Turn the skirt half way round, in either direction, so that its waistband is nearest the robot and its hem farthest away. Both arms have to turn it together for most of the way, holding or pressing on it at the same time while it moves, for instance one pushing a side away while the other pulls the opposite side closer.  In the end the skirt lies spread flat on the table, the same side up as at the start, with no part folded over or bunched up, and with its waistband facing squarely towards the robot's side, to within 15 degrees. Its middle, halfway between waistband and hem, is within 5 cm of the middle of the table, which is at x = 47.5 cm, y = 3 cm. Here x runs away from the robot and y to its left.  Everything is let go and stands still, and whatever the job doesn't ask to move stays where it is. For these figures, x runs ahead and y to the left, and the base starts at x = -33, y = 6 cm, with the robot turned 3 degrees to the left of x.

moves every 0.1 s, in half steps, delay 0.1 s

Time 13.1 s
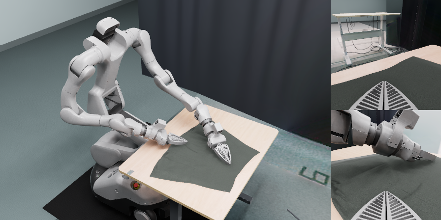C534 R528802615593537507507500400000e370763639 L583802570539536415409500458000e503747711 E500530

R499508503 L496506500
R499508503 L496506500
R497508502 L496506500
R497506502 L496506500
R497506502 L496506500
R498506501 L497504499
R498508501 L497504499
R497508502 L497504499
R497506502
R498506501
R498506501
R490506494 L504502511
R482506485 L511504522
R471506471 L519504540
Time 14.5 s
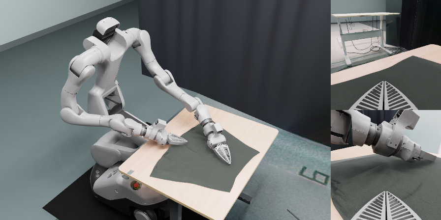C534 R528802614593537507507500400000e369763639 L583802570539536415409501459000e503747712 E500530

R464508459 L525504555
R462510451 L526506568
R464510447 L522508573
R471510443 L517508576
R475510443 L511508577
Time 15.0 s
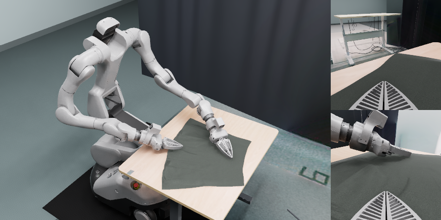C534 R520802602593536507507500400000e366762634 L588802585539536415409502459000e502750723 E500530

R484510442 L505508579
R491510438 L499508577
R500508433 L492508577
R504510432 L487508575
R512510435 L478510573
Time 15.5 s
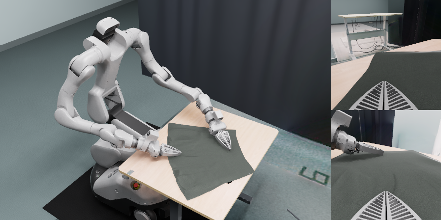C534 R519802588593536508508501400000e369763627 L587802602539536415409502459000e497753737 E500530

R517508434 L472510570
R525508436 L465510567
R531508438 L462510565
R538508443 L455510562
R541506448 L451510559
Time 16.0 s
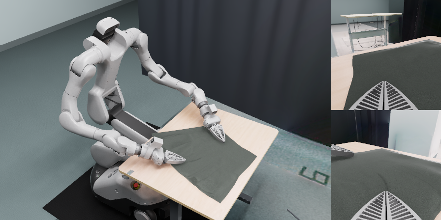C534 R525802575593536507508500400000e378764619 L581802616539536415409502459000e489755750 E500530

R549506457 L447510555
R554506461 L445510552
R560506467 L440510545
R562506470 L437510539
R567506479 L433510533
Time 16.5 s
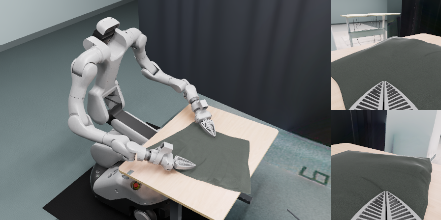C534 R538802566593536507507500400000e392764612 L568802627539536415409502459000e477755762 E500530

R568506485 L433508528
R569504494 L432508522
R569504499 L433508516
R570506508 L434506511
R568506513 L437506507
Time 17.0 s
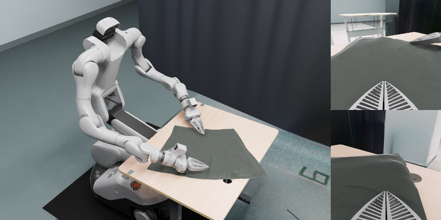C534 R557802564593537507507500400000e409762609 L551802632539536415409501459000e464754770 E500530

R566504521 L439506499
R564504525 L439508492
R560506534 L443506487
R558504540 L444506484
R555506546 L448506480
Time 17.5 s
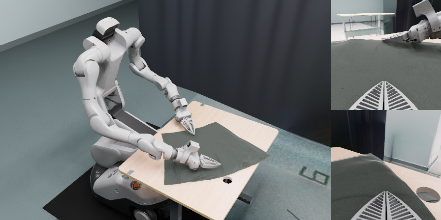C534 R571802570593537506507500400000e420760611 L538802630539536415409501459000e457754772 E500530

R551506551 L452506477
R547506556 L459506473
R544506558 L463506473
R525506539 L479506484
R518508534 L485506486e487508487
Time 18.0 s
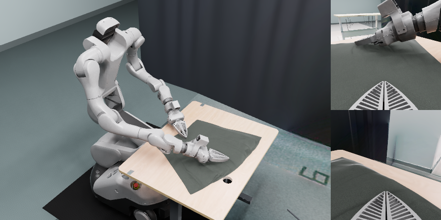C534 R583802582593536507507500400000e429758616 L527802623539536415409501459000e453756770 E500530

R516508535 L484506481e488510484
R514508531 L486506485
R509508523 L492506491
R508508521 L495506491
R503500517 L494498494
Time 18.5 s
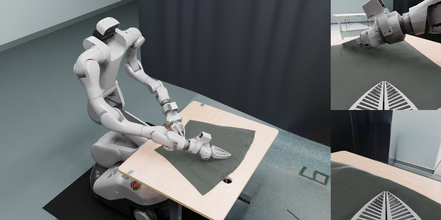C534 R586802588593536506507500400000e431758618 L524802620539536415409501459000e451757768 E500530

R501492509 L500490500
R499478503 L501476502
R498468501 L503462501
R496480500 L505470501
R496496500 L505486501
